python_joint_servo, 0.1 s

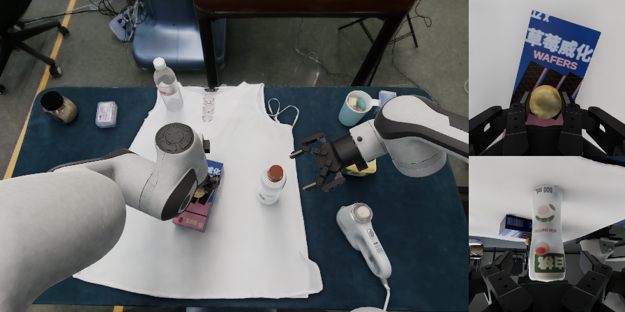R joints -83 45 69 -132 12 117 11, 428 -184 151, -26 82 -50, -95 -30 0, 85. L joints -15 5 -7 -150 1 155 -69, 401 90 80, 0 0 -100, 3 -100 0, 37. Camera 173 -27 878, 38 2 -92, 1 -100 -1
right.servo_j([-1.447, 0.778, 1.212, -2.300, 0.206, 2.049, 0.195])
right.gripper.move(0.085)
left.servo_j([-0.258, 0.087, -0.119, -2.623, 0.023, 2.707, -1.211])
left.gripper.move(0.037)

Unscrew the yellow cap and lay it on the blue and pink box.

right.servo_j([-1.458, 0.771, 1.221, -2.292, 0.211, 2.031, 0.199])
left.servo_j([-0.259, 0.106, -0.115, -2.622, 0.037, 2.725, -1.220])
left.gripper.move(0.000)
